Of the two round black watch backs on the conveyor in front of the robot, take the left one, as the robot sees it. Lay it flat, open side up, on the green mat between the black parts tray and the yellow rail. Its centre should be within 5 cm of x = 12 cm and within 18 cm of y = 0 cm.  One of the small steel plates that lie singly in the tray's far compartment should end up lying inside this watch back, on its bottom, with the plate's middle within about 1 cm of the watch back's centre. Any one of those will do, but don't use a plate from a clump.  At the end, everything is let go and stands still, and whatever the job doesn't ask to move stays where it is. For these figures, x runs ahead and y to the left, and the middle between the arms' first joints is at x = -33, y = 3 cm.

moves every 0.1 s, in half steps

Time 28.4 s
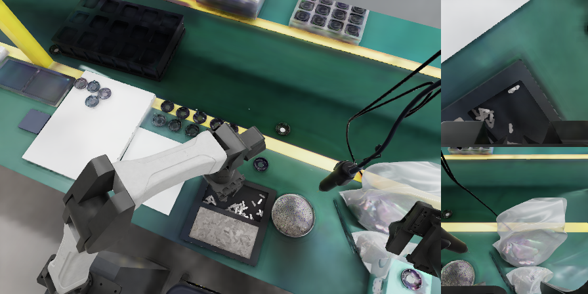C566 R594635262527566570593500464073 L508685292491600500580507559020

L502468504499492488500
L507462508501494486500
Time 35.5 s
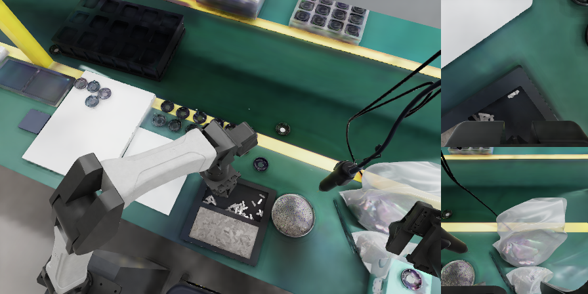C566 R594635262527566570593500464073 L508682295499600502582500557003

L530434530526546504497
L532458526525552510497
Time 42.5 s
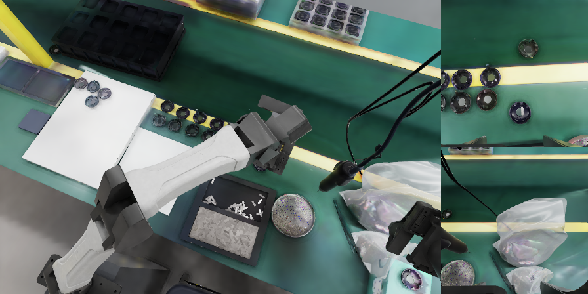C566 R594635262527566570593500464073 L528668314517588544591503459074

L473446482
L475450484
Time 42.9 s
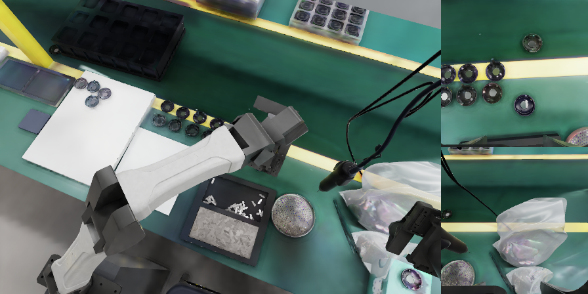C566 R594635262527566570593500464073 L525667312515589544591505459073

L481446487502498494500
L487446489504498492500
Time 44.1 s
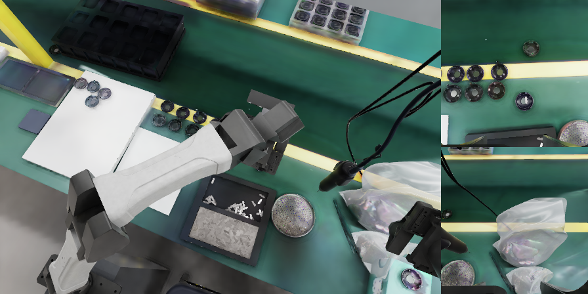C566 R594635262527566570593500464073 L523659311519587546591501460073

L498512498
L498512498
L498512498
L498512498
L498512498
L498512498
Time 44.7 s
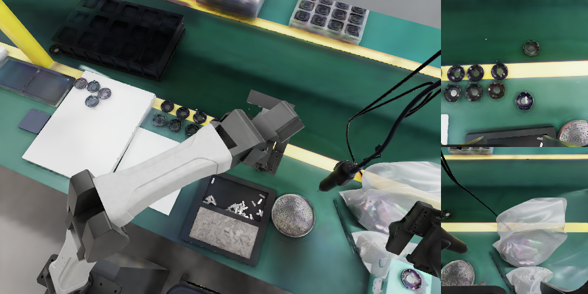C566 R594635262527566570593500464073 L523659311519587546592501460073

L498510498
L498510500
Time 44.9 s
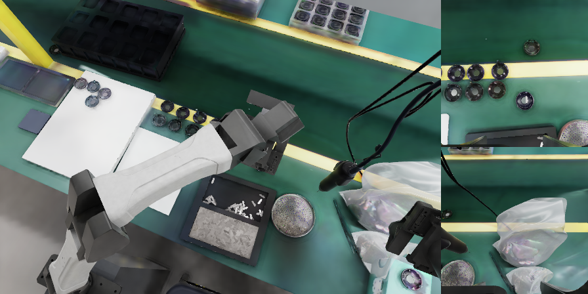C566 R594635262527566570593500464073 L523659310519587546592501460073

L500510500
L500510500
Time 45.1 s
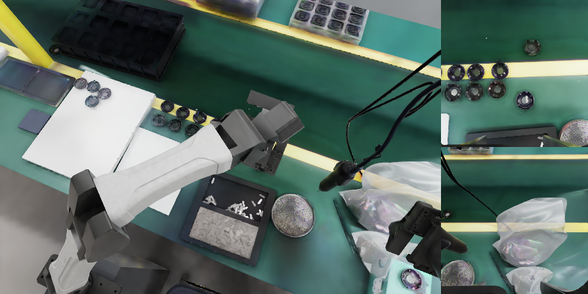C566 R594635262527566570593500464073 L523660310518587545592502460073

L500506500
hold
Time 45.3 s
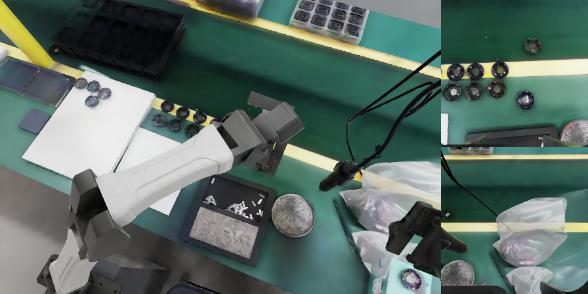C566 R594635262527566570593500464073 L523660310518587545592502460073

hold
hold
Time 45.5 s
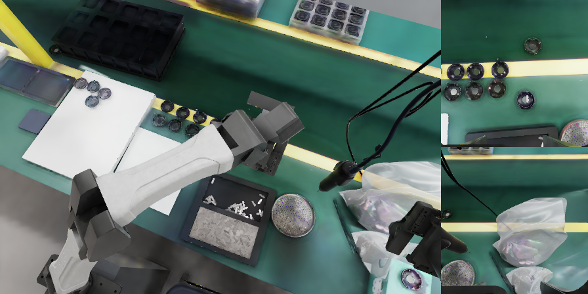C566 R594635262527566570593500464073 L523660310518587545592502460073

hold
hold
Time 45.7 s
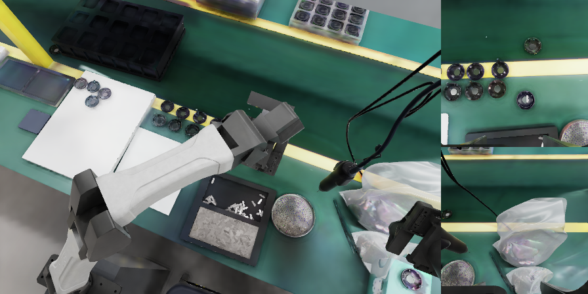C566 R594635262527566570593500464073 L523660310518587545592502460073

hold
hold
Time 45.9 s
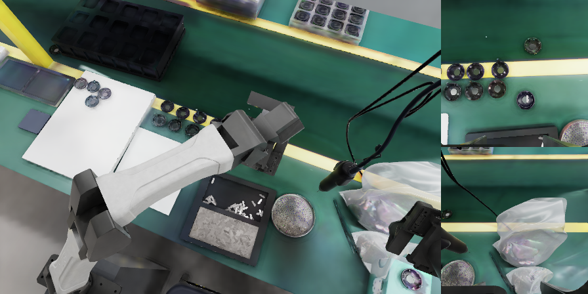C566 R594635262527566570593500464073 L523660310518587545592502460073

hold
hold
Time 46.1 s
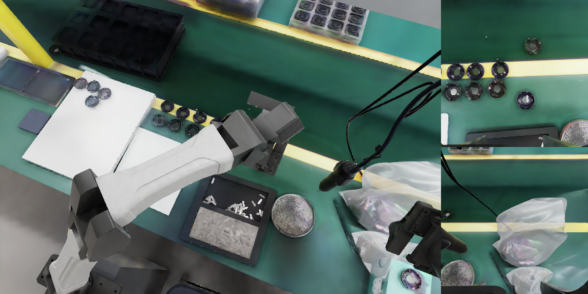C566 R594635262527566570593500464073 L523660310518587545592502460073

hold
hold
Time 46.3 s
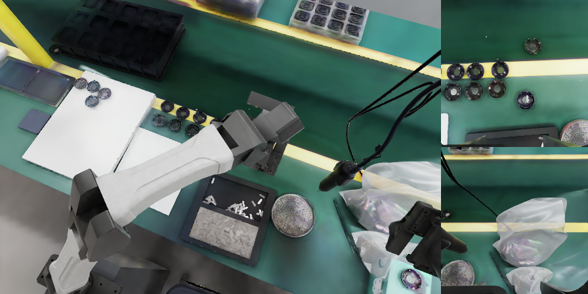C566 R594635262527566570593500464073 L523660310518587545592502460073

hold
hold
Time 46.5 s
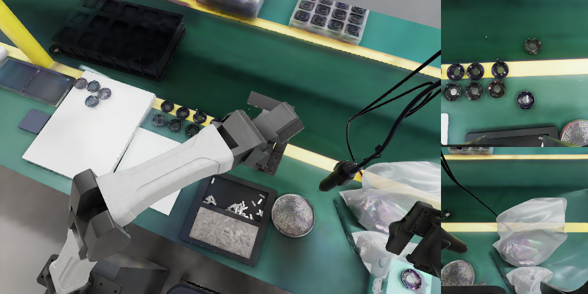C566 R594635262527566570593500464073 L523660310518587545592502460073

done
